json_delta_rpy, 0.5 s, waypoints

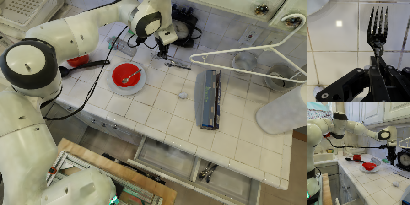R 694 -8 96, 0 -14 -99, 100 5 0, 7. Camera 166 -173 811, 35 15 -93, 40 -92 0

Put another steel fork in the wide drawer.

{"arm": {"position": {"x": -175.9, "y": -67.0, "z": 31.5}, "rotation": {"roll": -4.6, "pitch": -2.7, "yaw": 2.9}, "grip": 0.00}}
